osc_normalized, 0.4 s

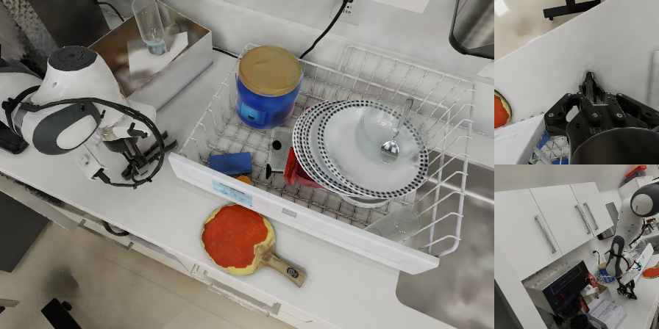R 649 34 15, -3 -2 -100, 14 99 -2, 40. Camera 534 -411 718, 37 30 -88, 64 -77 1

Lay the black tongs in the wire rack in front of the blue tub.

[0.002, 0.000, 0.003, 0.001, 0.001, 0.001, 1.00]
